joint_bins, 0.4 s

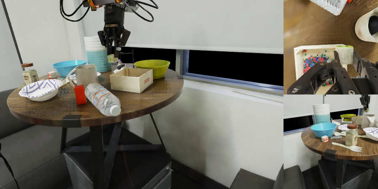R joints -13 17 6 -87 -8 87 -14, 562 -107 140, -26 -6 -96, -16 99 -2, 29. Camera 93 -595 238, 74 56 -37, 59 -81 -5

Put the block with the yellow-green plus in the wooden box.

124 136 126 131 126 134 120 1
